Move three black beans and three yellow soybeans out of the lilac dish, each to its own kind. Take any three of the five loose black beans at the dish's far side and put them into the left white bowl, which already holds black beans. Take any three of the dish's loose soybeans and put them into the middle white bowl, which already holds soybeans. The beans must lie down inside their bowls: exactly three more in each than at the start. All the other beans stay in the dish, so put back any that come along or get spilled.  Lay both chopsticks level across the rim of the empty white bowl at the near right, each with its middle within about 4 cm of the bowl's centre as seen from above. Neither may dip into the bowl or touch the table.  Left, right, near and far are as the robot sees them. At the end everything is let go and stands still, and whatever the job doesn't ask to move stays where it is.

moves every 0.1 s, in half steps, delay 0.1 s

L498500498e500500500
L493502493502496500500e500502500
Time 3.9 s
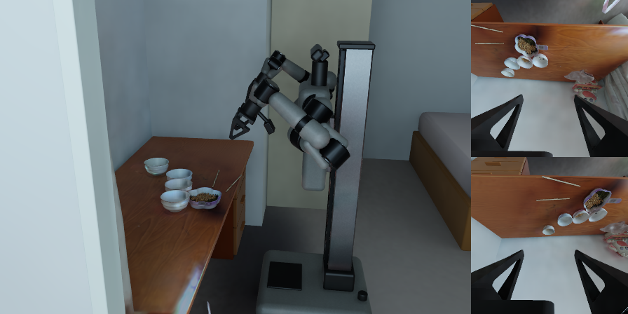C520 R515620762443582501489494401089e604619795 L500621643445582514484507401089e578620589

L486504488504490498500e498504500
L477506479508486497500e496508501
L468504468510480497500e496510501
L463506460510476497500e496512501
L458508455512472496500e494514501
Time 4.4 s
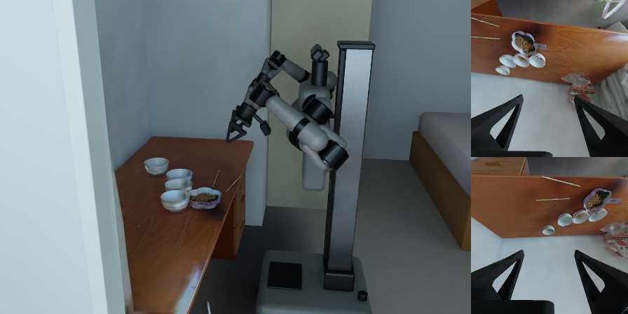C520 R515620762443582501489494401089e604619795 L496623639447584513493512401089e578621589

L455512451513468494500e494516501
L453516446515466494500e490518501
L450520444517464494500e488520504
L449528446517464492500e486522504
L449532448517464490500e480524505
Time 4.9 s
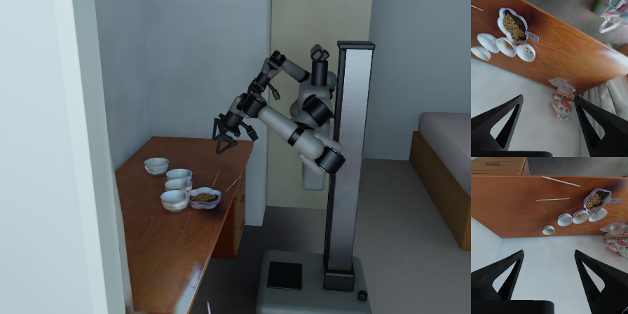C520 R515620762443582501489494401089e604619795 L484630628450586510521523405089e575625589

L451538452519464488500e478524505
L450542456519464488500e477526507
L451550464518466486500e473526510
L453554476518468486500e471528512
L454558488518468484500e468526514
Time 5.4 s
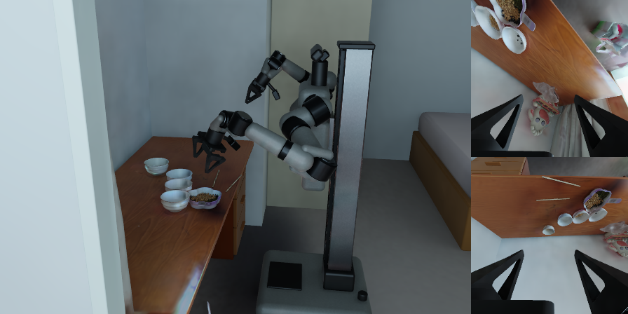C520 R515620762443582501489494401089e604619795 L472643618460591510551532420089e569631591

L456562500516472482500e464526515
L457562514514476482500e460524517
L459558527512478482500e458522520
L463558541510480481500e456520522
L466554553508484481500e455516524
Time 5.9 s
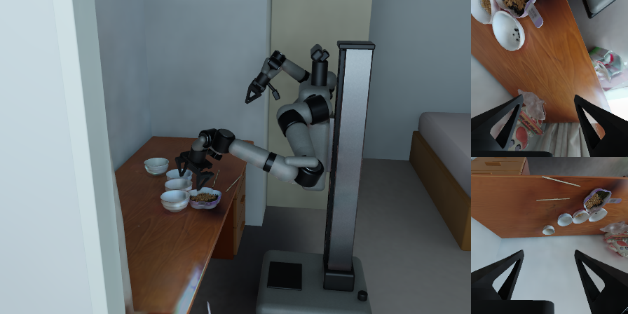C520 R515620762443582501489494401089e604619795 L463660621472595514570530436089e561636594

L470550562506488483500e453514526
L473544572504490485500e453512528
L478540579500492486500e452508530
L485534585498496486500e452504530
L489528586496498488500e452500532
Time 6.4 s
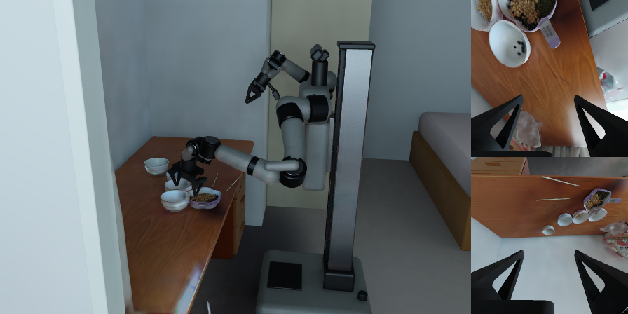C520 R515620762443582501489494401089e604619795 L458676641489598515581518444089e548640602

L493522586493500491500e454496532
L497518587491502493500e456494532
L501512583491504495500e458492532
L504508576492504497500e462490531
L507506570490504497500e463490529
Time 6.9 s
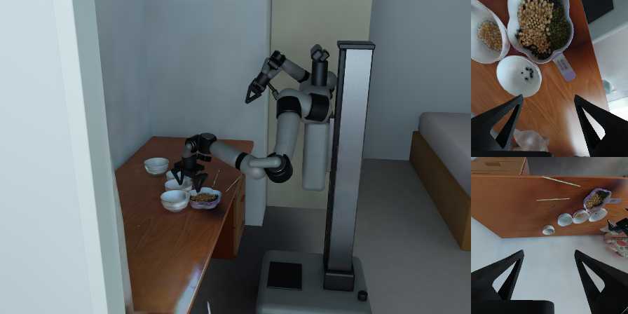C520 R515620762443582501489494401089e604619795 L458683663497600508580508440089e538639609

L508504563488504500500e467490528
L509502557488504502500e471488526
L508500549490504503500e475488523
L509500541490504503500e479490521
L508500531492502503500e482490518
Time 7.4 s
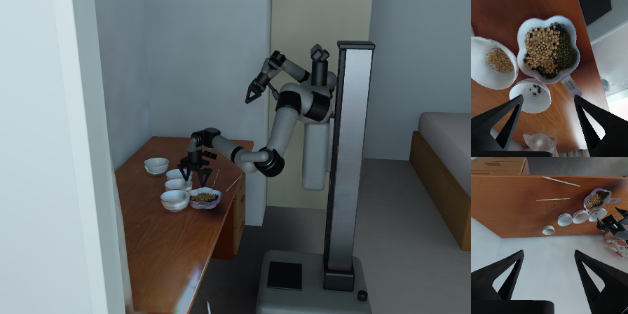C520 R515620762443582501489494401089e604619795 L462685678496600499577502436089e531636615

L508500527494502501500e486492514
L502498518e487494512
L499498510496500501500e493496509
Le497498504
hold
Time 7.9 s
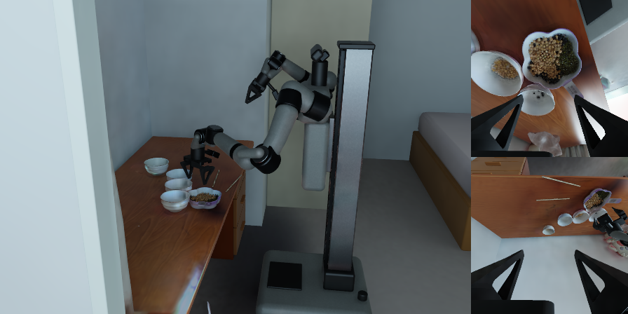C520 R515620762443582501489494401089e604619795 L463685684495600496575501434089e528635617

hold
hold
hold
hold
hold
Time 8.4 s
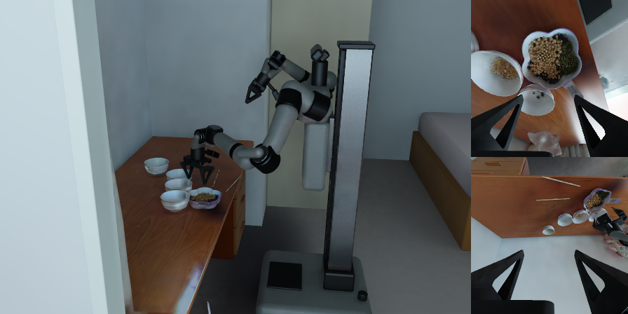C520 R515620762443582501489494401089e604619795 L463685684495600495575500434089e528634618

hold
L501506504500504500460
L499512506500510500460
L498526512500520502460e486474500
L494534519502526502460e480466503
L494536513502522500474
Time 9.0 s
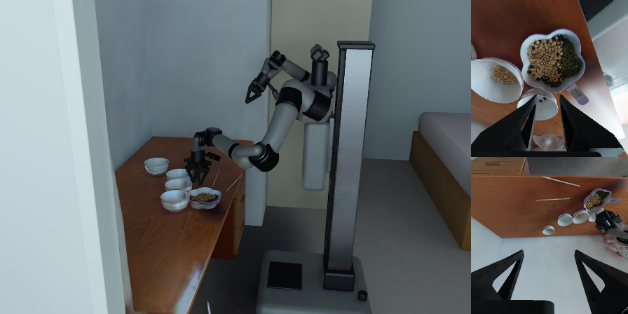C520 R515620762443582501489494401089e604619795 L463688685495600494571500430038e527633618

L489538506502514502490
L495524511502510502500e489484507
L497522508e489478506
L497522504
L492522501
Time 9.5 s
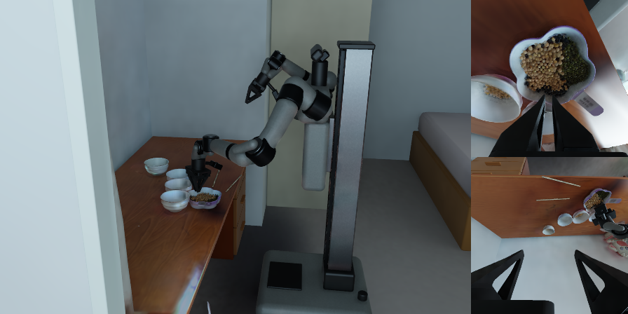C520 R515620762443582501489494401089e604619795 L463698686495600494561498421012e524629620

L497518504
L499510506e494488503
L501512504e492484501
L498510502
L492508501
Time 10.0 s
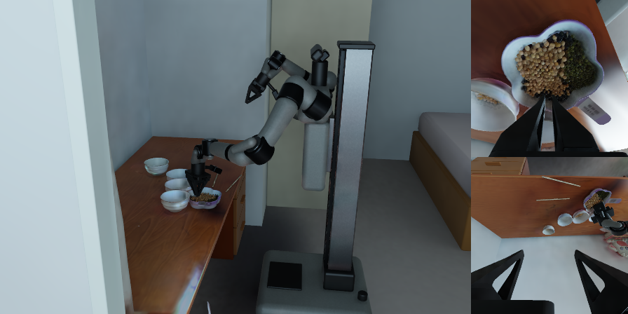C520 R515620762443582501489494401089e604619795 L463702686495600494561498421012e523628621

L497510506
L499512508
L499510506
L500508502e496492501
L501504504e496490501
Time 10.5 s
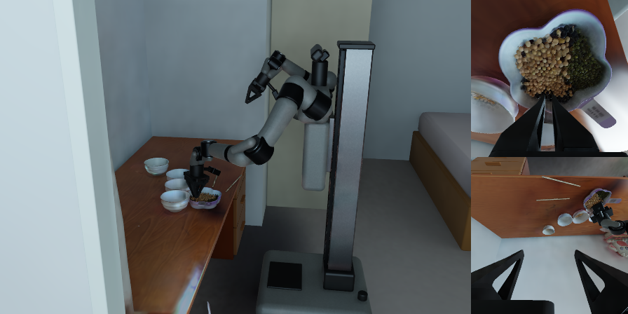C520 R515620762443582501489494401089e604619795 L462704686494600494562499422012e523628622

L501498504
L497496504
L499498504
hold
hold
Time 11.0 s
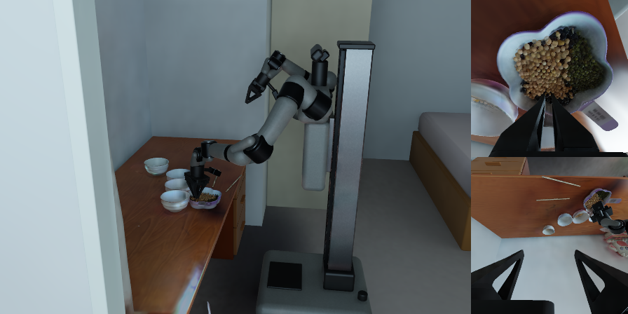C520 R515620762443582501489494401089e604619795 L462704686494600495561499421012e522627622

hold
hold
L500504500
L498508500
L498510500
L500512498
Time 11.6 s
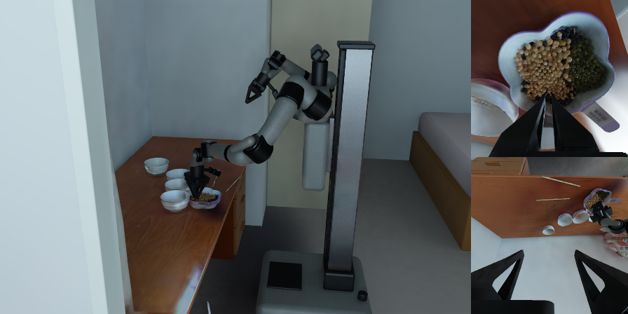C520 R515620762443582501489494401089e604619795 L462705686494600495562500421012e522627622

L500512502
L500510502
L502508502
L500506500
L498504500
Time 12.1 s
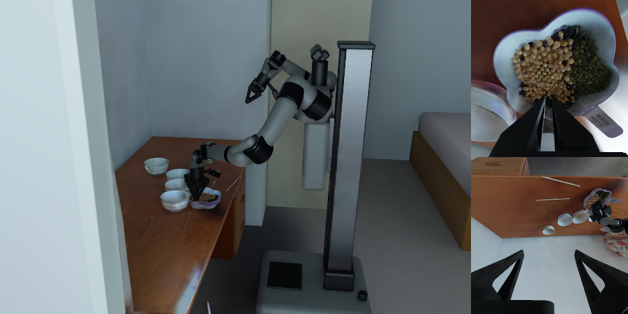C520 R515620762443582501489494401089e604619795 L462706686495600496562500422012e522628623

L500504500e496494502
L500504500500502500495
L500500500500502500495
L500500502500502500495
L500500502500502500495
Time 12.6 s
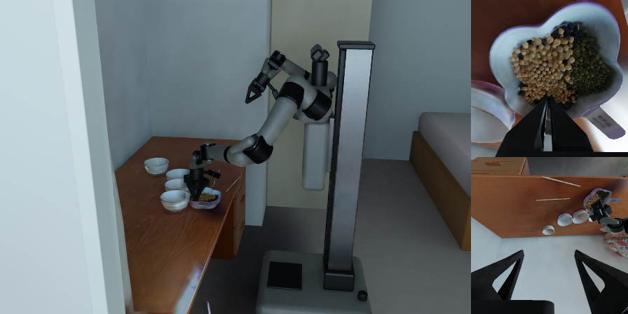C520 R515620762443582501489494401089e604619795 L461707686494600495562500422005e522628623

L500498502500500500495
L500500500500500500495
L502492500500500500507
L502482500
L500458500
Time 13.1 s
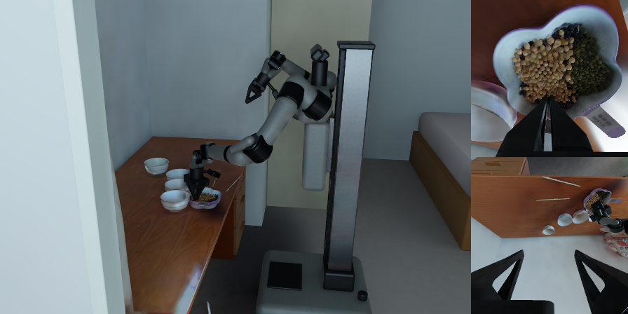C520 R515620762443582501489494401089e604619795 L461706687494600496562500421005e522627623

L499442496
L497444494
L497454492
L501476492e497476492
L499490492e498482496
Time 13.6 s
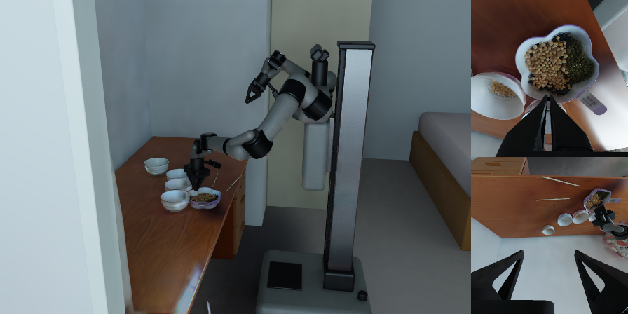C520 R515620762443582501489494401089e604619795 L462695687494600496561500421005e521622620

L497496494
L501502494
L501504494
L501504494
L501504494
L501502496
hold
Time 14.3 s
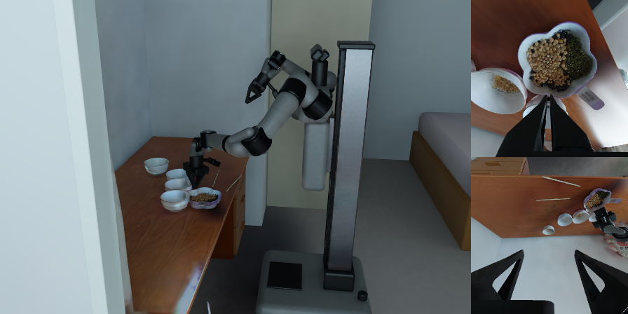C520 R515620762443582501489494401089e604619795 L461694687494600496561500421005e521620620

hold
hold
L489492491
L478484485502504500500
L455484467500516500500
L434480458500524502500
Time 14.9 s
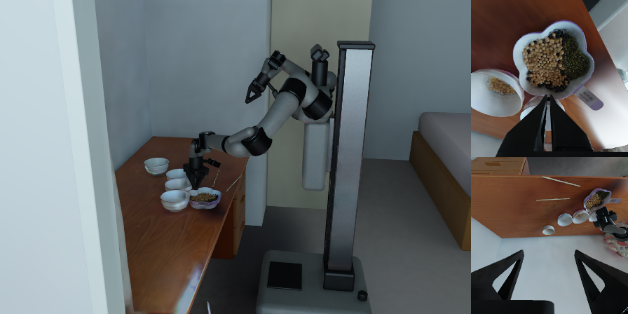C520 R515620762443582501489494401089e604619795 L460694685496600496559499419005e520619620

L448482470500516502500
L460502485502520502500
L458516489502528502500
L461514483500518502500
L479518495500508502500
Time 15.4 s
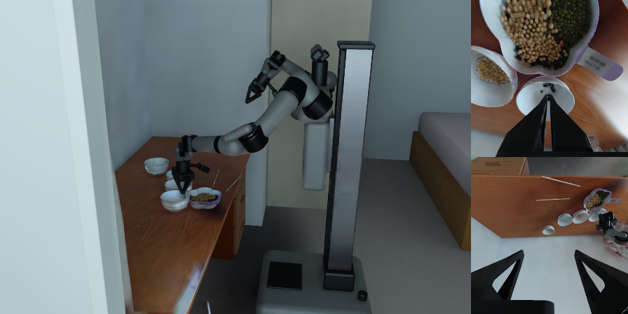C520 R515620762443582501489494401089e604619795 L449696675496600497543499410005e518618623

L491524509501506504500
L495530509
L498530500
L496520502
L495510507
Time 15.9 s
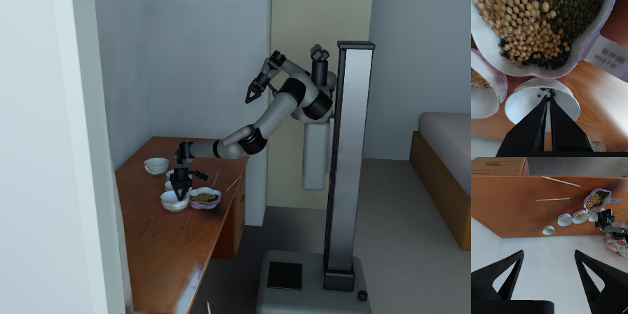C520 R515620762443582501489494401089e604619795 L447702675494600496541499409005e517621626

L493508507
L494510503
L496512502
L497510504
L497510504
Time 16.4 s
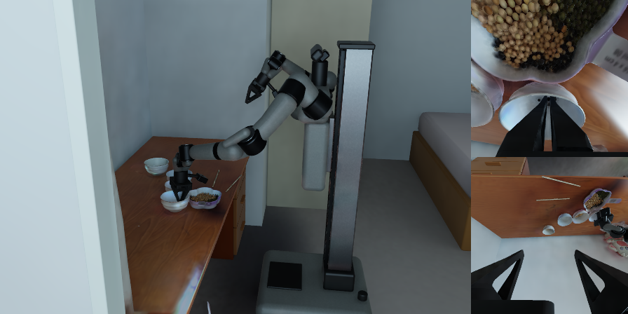C520 R515620762443582501489494401089e604619795 L447706675494600497541499409005e517622628

L496504502500502500514
L496500502500502500507
L494496503
L496496502
L496496502
